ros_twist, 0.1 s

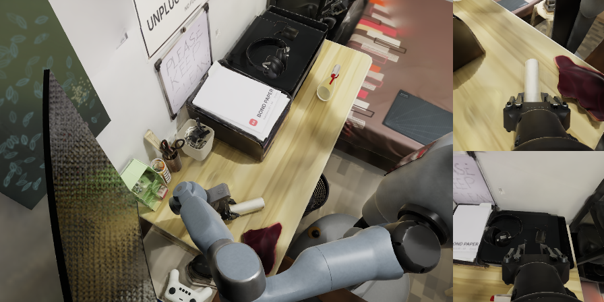R 671 -348 345, 55 26 -79, 43 -90 0, 40. L 381 324 28, -20 -46 -87, -91 41 0, 44. Camera 145 566 1141, 35 -30 -89, -65 -76 -1

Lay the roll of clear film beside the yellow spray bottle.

right_twist: {linear: {x: 0.000, y: 0.000, z: 0.000}, angular: {x: 0.00, y: 0.00, z: 0.00}}
right_gripper: {position: 0.041}
left_twist: {linear: {x: -0.001, y: 0.011, z: -0.009}, angular: {x: 0.04, y: 0.02, z: 0.03}}
left_gripper: {position: 0.029}
